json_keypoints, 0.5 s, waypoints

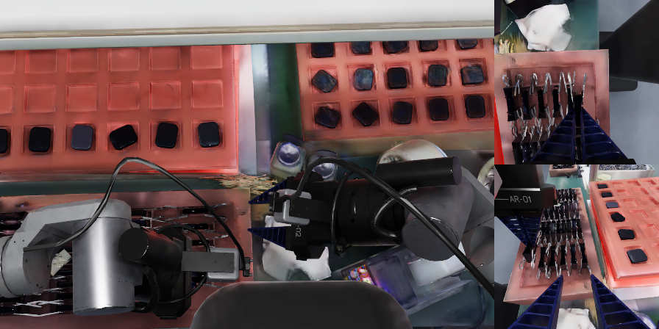R 255 -4 121, 5 84 -54, 100 -6 -1, 39. L 165 91 87, -9 -32 -94, -100 1 9, 9. Camera 142 9 1062, 20 0 -98, -2 -100 0
{"right": {"points": [249.8, -105.4, 185.6, 225.7, -2.5, 121.4, 285.1, -6.1, 120.8]}, "left": {"points": [175.2, 128.9, 200.1, 150.4, 90.8, 88.1, 179.0, 90.4, 85.5]}}

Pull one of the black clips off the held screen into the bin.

{"right": {"points": [245.3, -88.6, 171.3, 216.9, 18.1, 116.0, 274.9, 17.5, 115.6]}, "left": {"points": [216.6, 155.6, 199.3, 201.9, 98.1, 94.5, 221.8, 97.9, 93.7]}}
